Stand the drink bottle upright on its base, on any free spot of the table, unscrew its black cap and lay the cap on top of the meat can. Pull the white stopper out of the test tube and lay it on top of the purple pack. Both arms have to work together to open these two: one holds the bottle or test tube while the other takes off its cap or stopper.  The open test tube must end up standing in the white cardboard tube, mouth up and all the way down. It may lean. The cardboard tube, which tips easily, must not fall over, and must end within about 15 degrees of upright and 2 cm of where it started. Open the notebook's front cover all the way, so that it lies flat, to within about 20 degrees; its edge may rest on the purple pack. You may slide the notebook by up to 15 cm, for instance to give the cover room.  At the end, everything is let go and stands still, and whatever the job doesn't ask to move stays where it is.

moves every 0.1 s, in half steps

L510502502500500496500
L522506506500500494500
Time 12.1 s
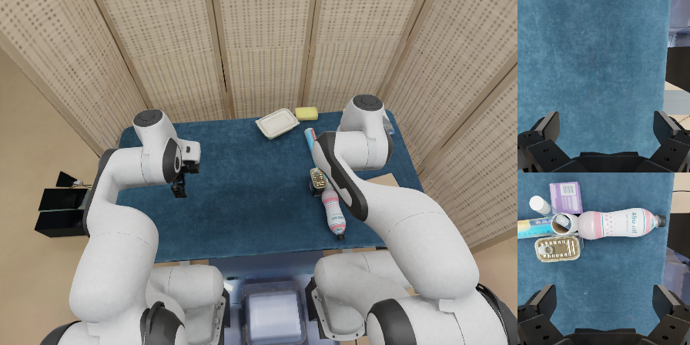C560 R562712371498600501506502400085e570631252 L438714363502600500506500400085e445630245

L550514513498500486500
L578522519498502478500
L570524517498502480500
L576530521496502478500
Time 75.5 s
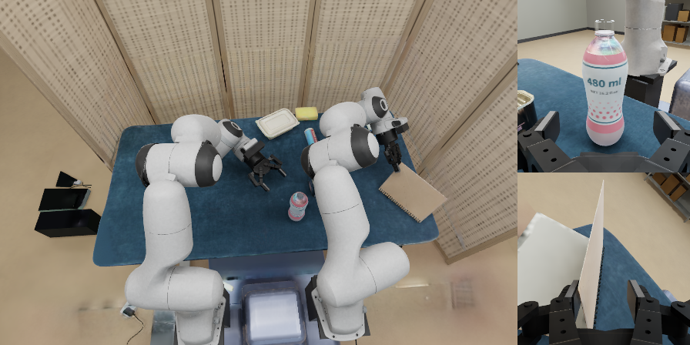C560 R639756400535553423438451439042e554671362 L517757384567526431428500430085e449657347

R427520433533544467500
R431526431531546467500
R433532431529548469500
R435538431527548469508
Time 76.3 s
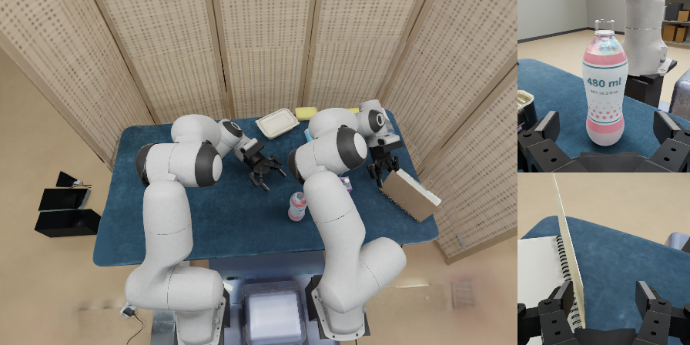C560 R627764386525559423407492464057e544666357 L517757384567526431428500430085e449657347

R457558445517554470506
R465560449515554468510
R473564451513554468506
R477564456509556468510
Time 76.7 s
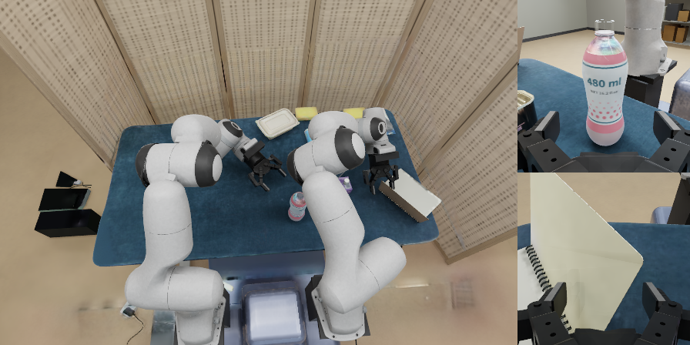C560 R623771380515561422401508487069e544667357 L517757384567526431428500430085e449657347

R481564460505556468506
R485560466505554464508
R485556472505550460500
R480544480503546456500
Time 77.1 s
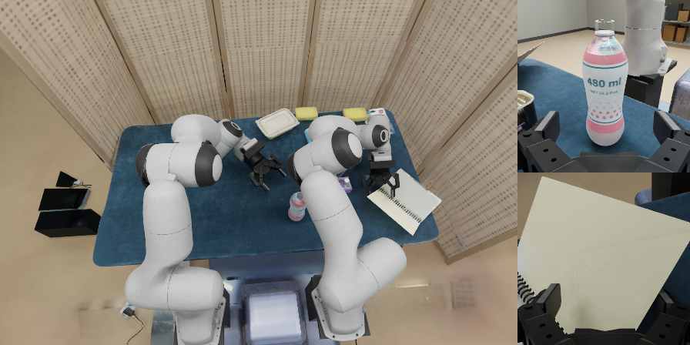C560 R623778376508561421404525510078e544672360 L517757384567526431428500430085e449657347

R478536488503544454500
R480524498503534466500
R480516508502522478500
R482512522502514488500
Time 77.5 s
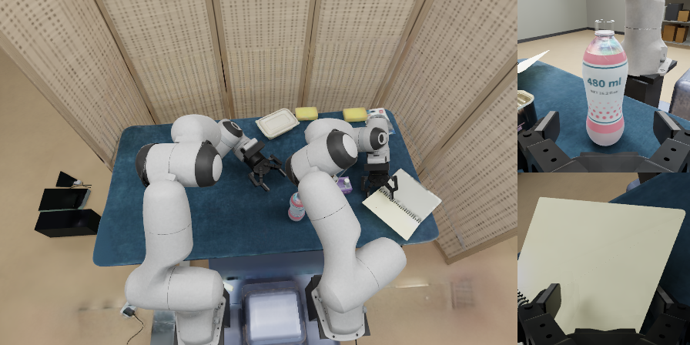C560 R623780377508561421411540521078e542676361 L517757384567526431428500430085e449657347

R479510532502512494500
R481502540500512498508
R483492544498512500508
R495462544498512500506
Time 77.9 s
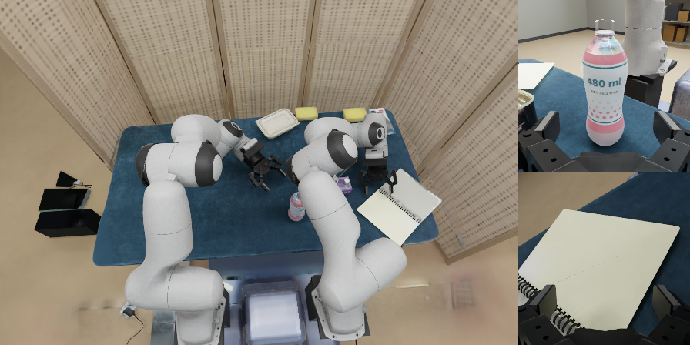C560 R623779383510562423411541522085e543677362 L517757384567526431428500430085e449657347

R507436544498512500500
R515412542496512500500
R521396542496512500500
R513410532496510502500
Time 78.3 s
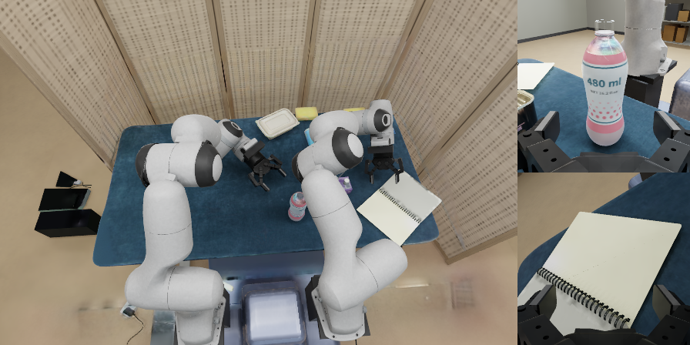C560 R628768391510562422413543523085e547676363 L517757384567526431428500430085e449657347

R504426524496510504500
R492456510496508506500
R484476500496508506500
R482490492496506506500
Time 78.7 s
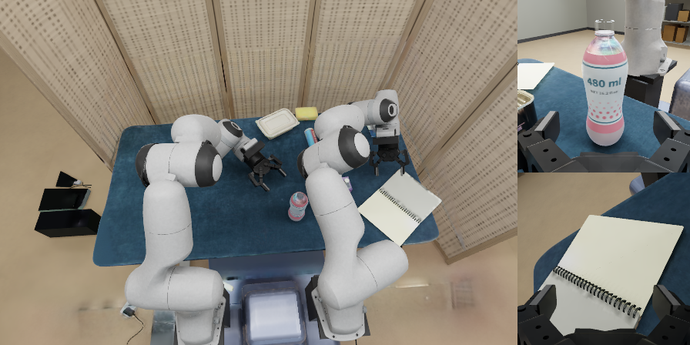C560 R630761394509563423413543524085e551675363 L517757384567526431428500430085e449657347

R480494490496506506500
R480496488496506506500
R480496488496506506500
R482496492496506506500
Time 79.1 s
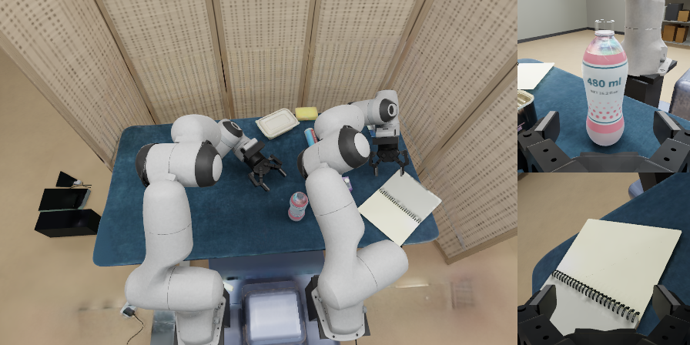C560 R629761393508561422413542525085e551675363 L517757384567526431428500430085e449657347

R486498496498504504500
R492498500
R496498500
hold
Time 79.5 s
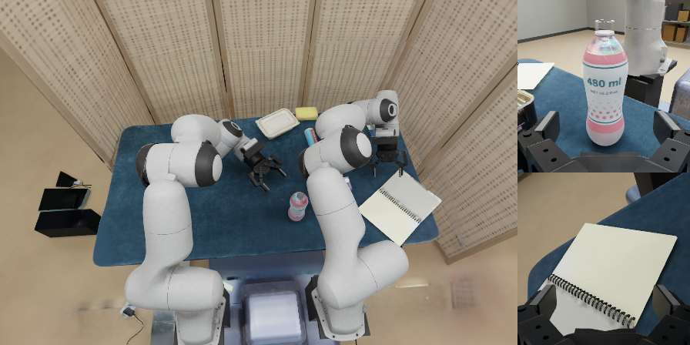C560 R628760393506561421412541525085e552674363 L517757384567526431428500430085e449657347

hold
hold
hold
hold
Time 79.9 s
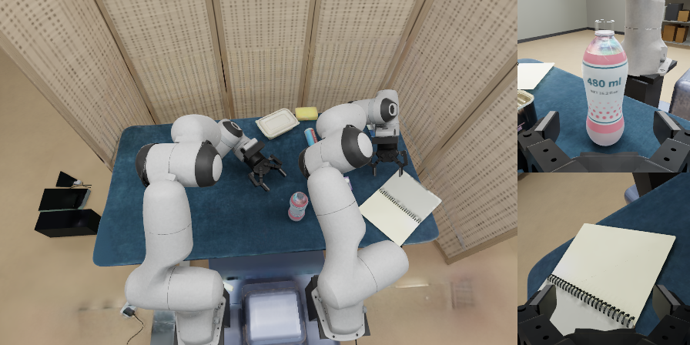C560 R628760393505561421412541526085e552673363 L517757384567526431428500430085e449657347

hold
hold
hold
hold
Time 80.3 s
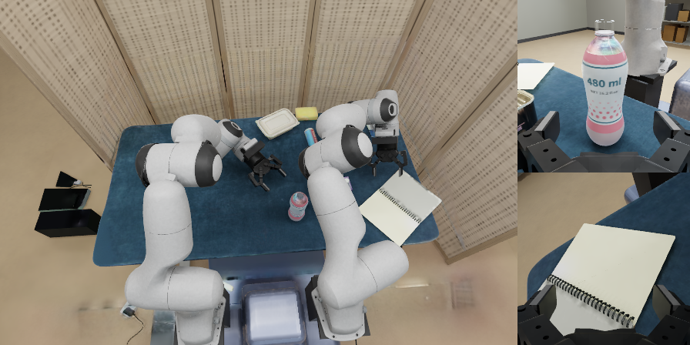C560 R627760393505561421413541526085e552673363 L517757384567526431428500430085e449657347

hold
hold
hold
hold
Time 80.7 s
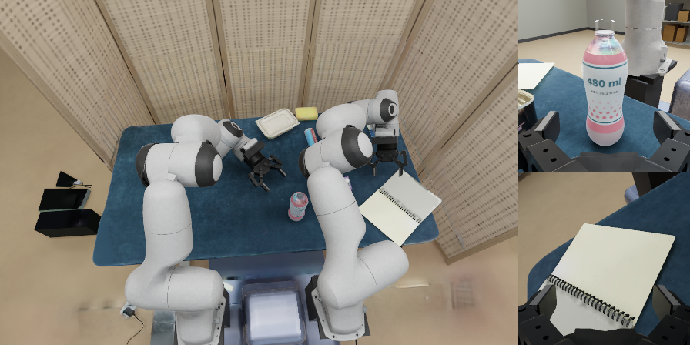C560 R627760393505561421413541526085e552673363 L517757384567526431428500430085e449657347

hold
hold
hold
hold
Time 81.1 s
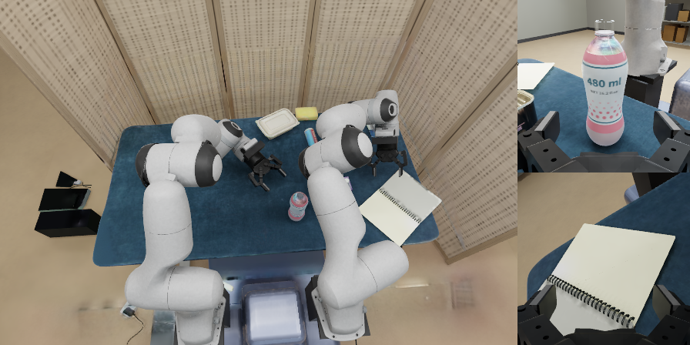C560 R627760393505561421413541526085e552673363 L517757384567526431428500430085e449657347

done
